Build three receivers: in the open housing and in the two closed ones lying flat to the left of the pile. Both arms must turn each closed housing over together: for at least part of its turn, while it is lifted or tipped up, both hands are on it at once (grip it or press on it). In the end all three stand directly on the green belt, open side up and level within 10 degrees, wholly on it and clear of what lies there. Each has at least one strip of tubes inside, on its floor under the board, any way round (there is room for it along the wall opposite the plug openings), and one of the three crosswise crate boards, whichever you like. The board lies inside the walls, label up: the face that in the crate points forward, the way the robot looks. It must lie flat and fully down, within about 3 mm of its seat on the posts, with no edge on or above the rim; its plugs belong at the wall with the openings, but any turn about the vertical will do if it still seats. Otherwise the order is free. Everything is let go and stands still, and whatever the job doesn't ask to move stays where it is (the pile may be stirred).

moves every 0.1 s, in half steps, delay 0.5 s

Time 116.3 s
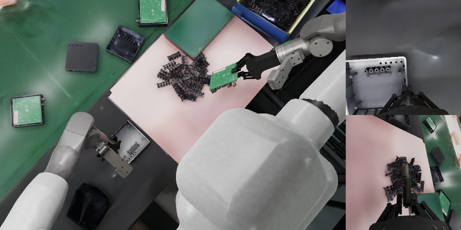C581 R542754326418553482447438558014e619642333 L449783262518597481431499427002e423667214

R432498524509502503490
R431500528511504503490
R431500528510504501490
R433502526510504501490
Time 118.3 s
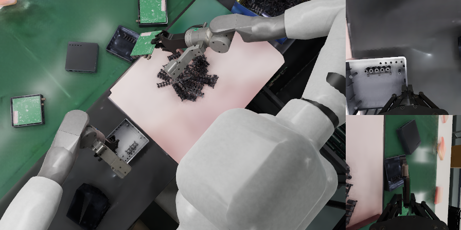C581 R478764357422560518449422536014e600685341 L448775263518597482431500427002e423662212

R469512509506506494490
R468510505504504496490
R473506505504502499490
R480508506504504499490
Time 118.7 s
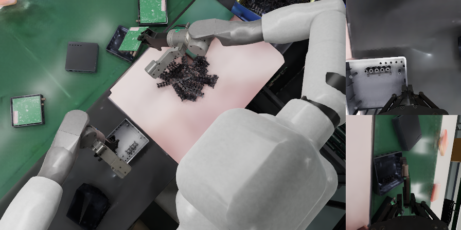C581 R468768361426562526446422531014e590693341 L448775263518597482431500427002e423662212

R484506502503504497490
R486504500
R487504502501500499490
R489504503503502497490
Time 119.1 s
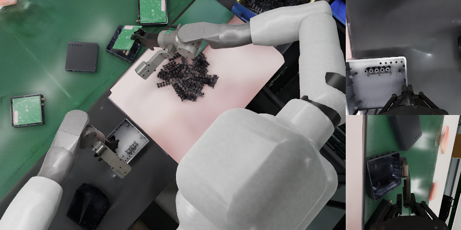C581 R463770363429563532445422530014e583696341 L448775263518597482431500427002e423662212

R489504500
R487502499
R493504502501500499490
R497502500
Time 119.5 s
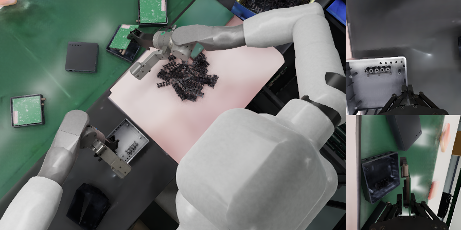C581 R460771364431563534444423529014e580697341 L448775263518597482431500427002e423662212

hold
hold
hold
R501518499 L497488509500484500498
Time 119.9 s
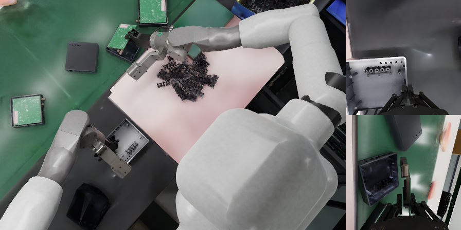C581 R459772364431564535443423529014e578698341 L448775263518597482431500427002e423662212

R504536501 L493474516500468500498
R508548500 L484474531500464500498
R511550500 L479482539500462500498
R499538501 L475490548501462501498
R487528507 L474494553501462501498
